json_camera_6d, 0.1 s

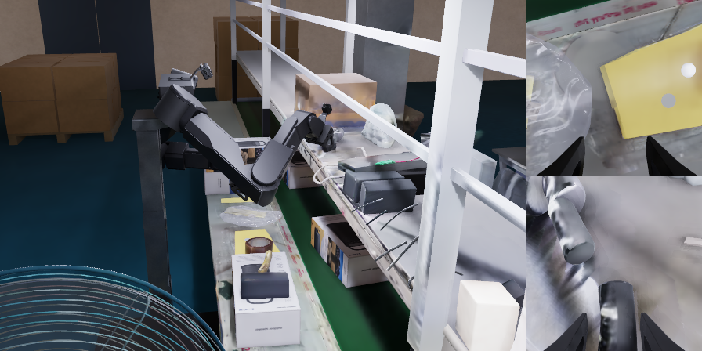R 226 -113 1837, 53 41 74, 72 24 -65, 38. L -73 88 2225, 40 88 27, -12 34 -93, 44. Camera 1011, 0 -94 -34
{"right": {"position": [0.226, -0.113, 1.837], "rotation": [0.450, -0.877, 0.168, 0.719, 0.244, -0.650], "gripper": 0.038}, "left": {"position": [-0.073, 0.088, 2.225], "rotation": [0.910, -0.342, -0.237, -0.117, 0.336, -0.935], "gripper": 0.044}}

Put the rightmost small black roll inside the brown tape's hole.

{"right": {"position": [0.228, -0.108, 1.840], "rotation": [0.459, -0.872, 0.170, 0.714, 0.248, -0.655], "gripper": 0.000}, "left": {"position": [-0.073, 0.088, 2.225], "rotation": [0.910, -0.341, -0.236, -0.116, 0.335, -0.935], "gripper": 0.045}}
